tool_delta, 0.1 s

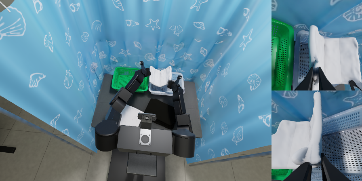R 320 1045 721, -22 49 84, 87 49 -6, 16. L 141 1020 804, 56 63 54, 78 -62 -8, 9. Camera 1257, 1 86 51, 100 -2 0

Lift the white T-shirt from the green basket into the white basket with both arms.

R503545493498500501484 L473518534497498497491
